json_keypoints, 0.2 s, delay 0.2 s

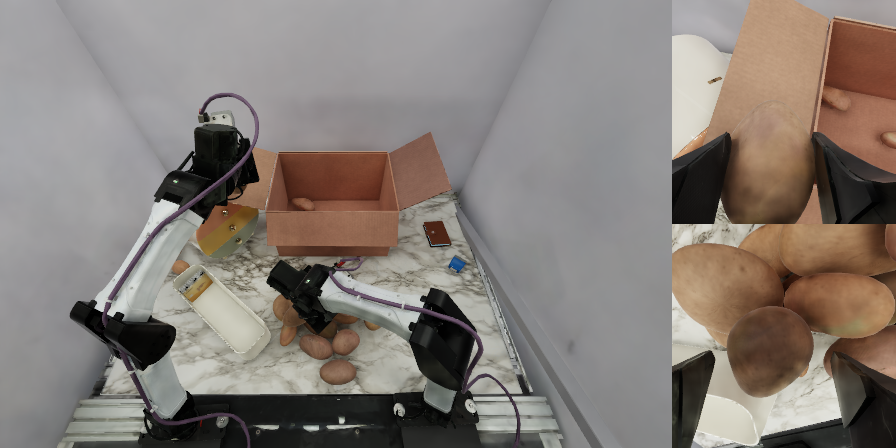R 238 11 110, 39 0 -92, -69 -67 -29, 88. L 498 164 383, 92 13 -37, 16 -99 3, 60. Camera -59 -59 851, 62 -3 -78, -5 -100 0
{"right": {"points": [191.2, 10.8, 220.8, 275.1, 47.1, 126.1, 200.8, -25.0, 94.5]}, "left": {"points": [387.6, 148.0, 427.5, 504.1, 124.3, 383.9, 491.5, 203.6, 381.3]}}

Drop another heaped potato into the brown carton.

{"right": {"points": [196.0, 24.2, 194.5, 280.9, 60.4, 100.8, 206.4, -10.1, 67.9]}, "left": {"points": [405.9, 96.3, 413.8, 523.4, 84.1, 385.3, 520.2, 122.5, 381.8]}}
